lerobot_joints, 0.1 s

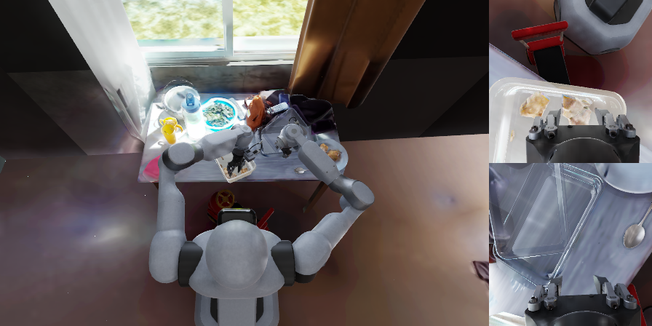R joints 10 45 -37 89 157 6 83, 588 -233 142, 28 -1 -96, -80 -56 -23, 50. L joints -35 -86 92 -61 -23 -4 77, 507 11 57, -17 14 -98, -57 79 21, 55. Camera -119 0 1317, 48 -3 -88, -2 -100 2
{"right_j1.pos": 10.0, "right_j2.pos": 44.6, "right_j3.pos": -37.2, "right_j4.pos": 89.4, "right_j5.pos": 156.7, "right_j6.pos": 5.6, "right_j7.pos": 82.5, "right_grip.pos": 56, "left_j1.pos": -35.5, "left_j2.pos": -85.6, "left_j3.pos": 92.1, "left_j4.pos": -60.9, "left_j5.pos": -23.0, "left_j6.pos": -3.9, "left_j7.pos": 76.9, "left_grip.pos": 61}

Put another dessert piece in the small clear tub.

{"right_j1.pos": 10.0, "right_j2.pos": 44.6, "right_j3.pos": -37.2, "right_j4.pos": 89.4, "right_j5.pos": 156.7, "right_j6.pos": 5.6, "right_j7.pos": 82.5, "right_grip.pos": 57, "left_j1.pos": -34.2, "left_j2.pos": -85.7, "left_j3.pos": 92.7, "left_j4.pos": -60.9, "left_j5.pos": -22.3, "left_j6.pos": -3.7, "left_j7.pos": 75.7, "left_grip.pos": 62}
